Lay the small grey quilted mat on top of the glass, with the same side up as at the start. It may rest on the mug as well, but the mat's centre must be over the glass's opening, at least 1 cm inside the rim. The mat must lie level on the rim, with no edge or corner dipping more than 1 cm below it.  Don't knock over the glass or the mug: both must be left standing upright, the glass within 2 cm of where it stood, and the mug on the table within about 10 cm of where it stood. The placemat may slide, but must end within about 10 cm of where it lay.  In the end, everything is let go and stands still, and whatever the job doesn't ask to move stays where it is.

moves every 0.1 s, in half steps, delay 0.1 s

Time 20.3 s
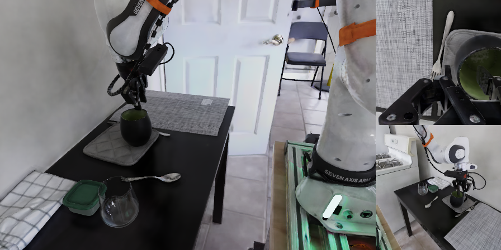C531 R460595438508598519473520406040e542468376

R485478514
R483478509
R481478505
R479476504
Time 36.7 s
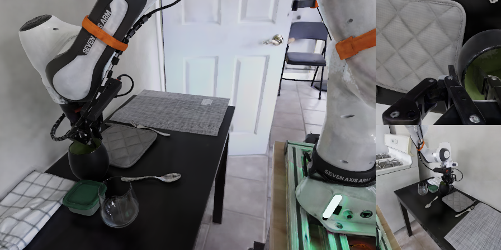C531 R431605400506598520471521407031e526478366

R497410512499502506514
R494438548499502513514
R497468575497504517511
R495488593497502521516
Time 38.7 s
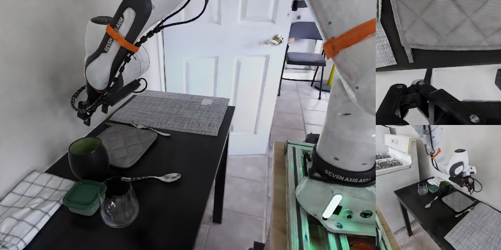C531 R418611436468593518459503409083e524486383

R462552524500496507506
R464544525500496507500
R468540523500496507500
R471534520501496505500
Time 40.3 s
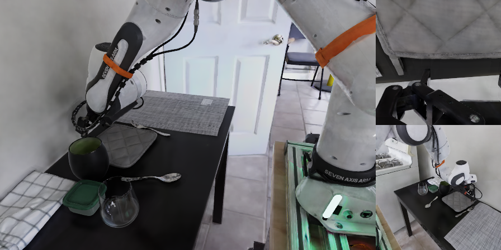C531 R411624440462591517459500409089e518499389

R496504502
hold
hold
hold
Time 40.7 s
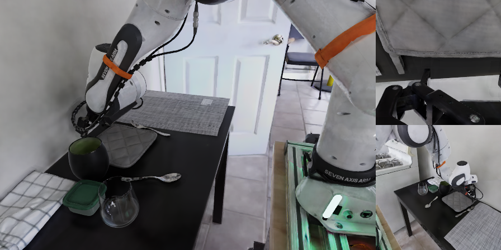C531 R411624441462591517460500408089e517500390

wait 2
R506512509
R509526517500498500500
R509534520
R506536520
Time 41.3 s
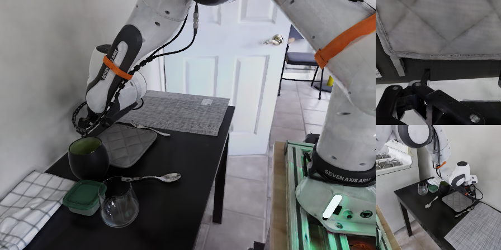C531 R411626442462591517460500408089e517500390

R503528514
R499516506
R500508500
R503502495
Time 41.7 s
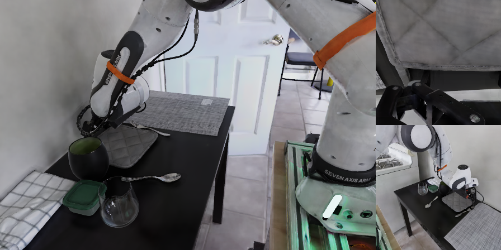C531 R413630444462591517460500408089e517503392

R517500487502498501500
R530500478502494501500
R548502466500492500500
R565500458499492497500
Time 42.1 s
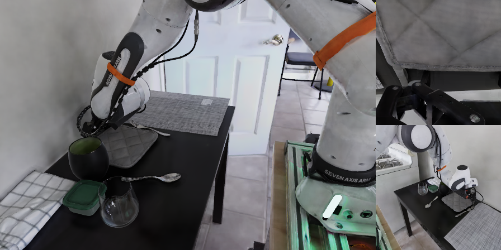C531 R413630443460590517462500408089e517502392

R585500448498492496500
R598500442499492495500
R603500441497492493500
R602500443498492492500
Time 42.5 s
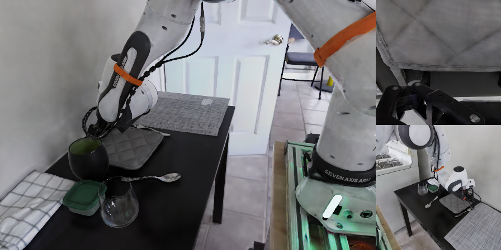C531 R418630439458589516464500407089e519499393

R586500454498492492500
R579500454498490492500
R569500455499488495500
R565500458499486495500
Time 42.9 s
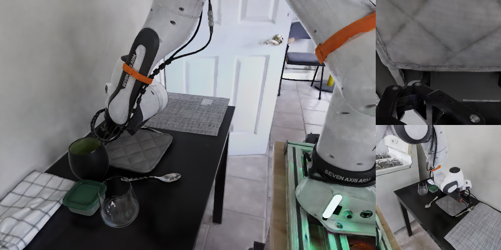C531 R426630433458590514467500405089e522494393

R557498464499488495500
R553500467500488493500
R547500468499488495500
R546498467499486495500
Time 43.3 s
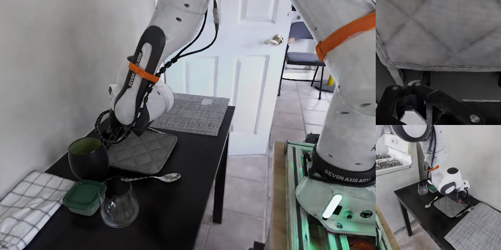C531 R429630431458590513471500404089e524493394

R546498467499486495500
R546498470499486495500
R544498470499488495500
R539498474499492495500
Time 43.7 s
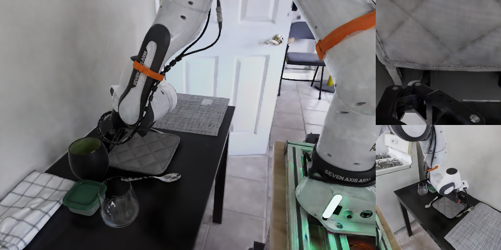C531 R432630428457590510477500403089e526491396

R535498477500494496500
R533498480500496496500
R530498481
R529498483500496496500
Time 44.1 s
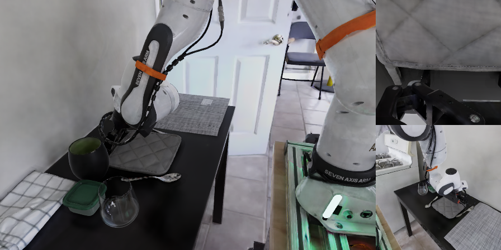C531 R433630427457590510478500402089e527491396

R528498484499496495500
R526498488
R521500492
R514500497
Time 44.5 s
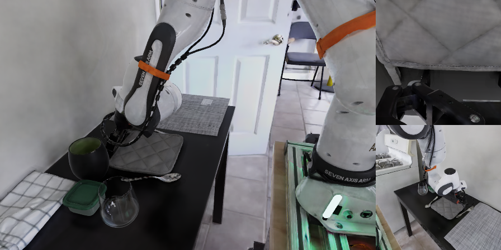C531 R435630425458590509480501402089e528490396

R504500500
hold
R496498502
R495498504
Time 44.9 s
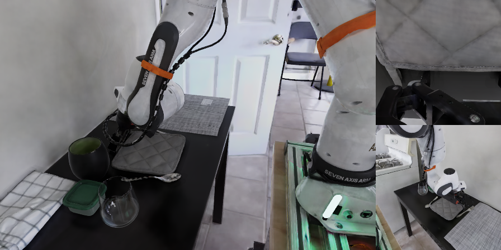C531 R437630425459591509480500402089e529489396

R493498503
R493498503
R492498502
R492498502
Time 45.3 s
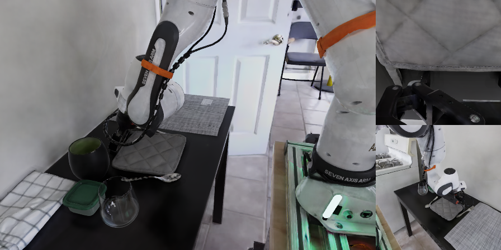C531 R437630425460591508480500402089e529489396

R500498493
R508498484502498501500
R512498477502494501500
R518498471502492501500
R523498470502490501500
R526498469501488503500
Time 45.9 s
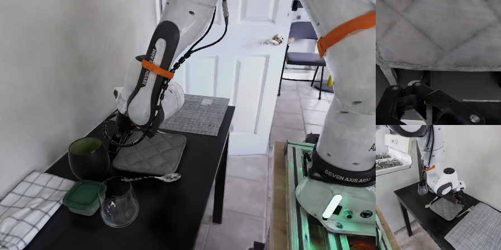C531 R437630422460591507482500402089e529488396

R528498470501486503500
R529498471502484504500
R530498474503482502500
R527498474503482502500
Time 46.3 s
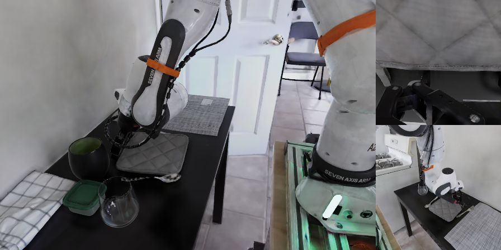C531 R440630419460591504487499401089e531487397

R522498478502486504500
R523498481502488504500
R524498484502488504500
R522498487504490505500
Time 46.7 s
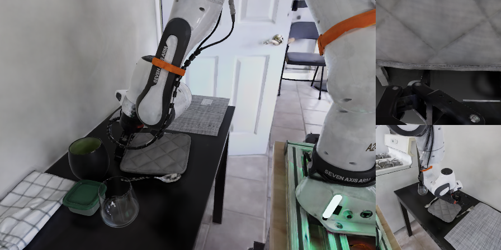C531 R442630416460591502493499400089e533486399

R523498488504490505500
R523498488504490505500
R520498491502492504500
R516498493502494504500
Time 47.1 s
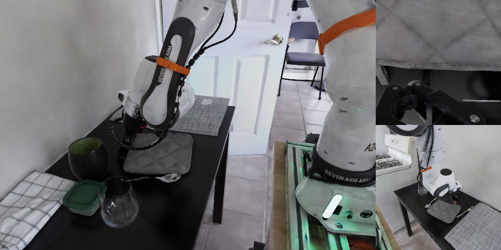C531 R444630415459591500498499400089e534486400

R512498496
R509498496
R509498496
R509498496
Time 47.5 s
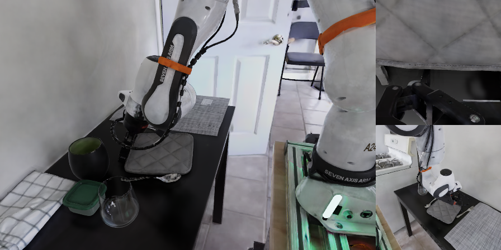C531 R445630415459591500498499400089e535486400

R508498495
R505498499
hold
hold
